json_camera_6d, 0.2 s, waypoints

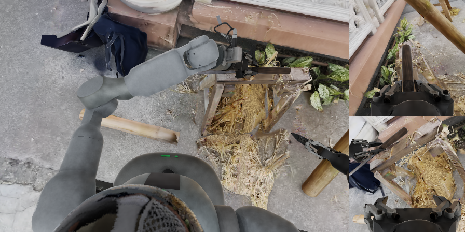R 424 71 700, -35 -44 83, 82 27 50, 96. L 320 -178 803, 80 3 60, -5 100 1, 25. Camera 1239, 0 -25 -97
{"right": {"position": [0.424, 0.071, 0.700], "rotation": [0.444, -0.857, -0.262, 0.823, 0.274, 0.498], "gripper": 0.096}, "left": {"position": [0.320, -0.178, 0.803], "rotation": [0.599, 0.040, -0.799, -0.047, 0.999, 0.014], "gripper": 0.025}}

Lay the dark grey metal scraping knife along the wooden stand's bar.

{"right": {"position": [0.425, 0.071, 0.700], "rotation": [0.445, -0.857, -0.262, 0.823, 0.275, 0.497], "gripper": 0.097}, "left": {"position": [0.348, -0.178, 0.816], "rotation": [0.606, 0.037, -0.794, -0.040, 0.999, 0.016], "gripper": 0.000}}
